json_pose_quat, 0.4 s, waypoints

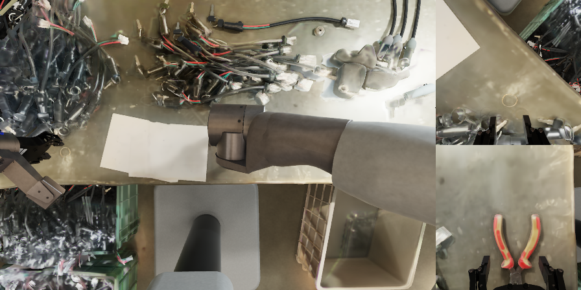R 351 -138 42, -2 -17 -98, -99 14 0, 70. L 339 351 51, 0 0 -100, -69 73 0, 38. Camera 316 -66 699, 4 1 -100, -2 -100 -1
{"right": {"position": [0.351, -0.138, 0.042], "rotation": [0.066, 0.654, -0.751, 0.057], "gripper": 0.070}, "left": {"position": [0.339, 0.351, 0.051], "rotation": [0.002, -0.369, 0.929, 0.001], "gripper": 0.038}}

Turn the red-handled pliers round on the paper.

{"right": {"position": [0.346, -0.130, 0.013]}, "left": {"position": [0.332, 0.348, 0.015], "rotation": [0.001, -0.369, 0.929, 0.001], "gripper": 0.037}}
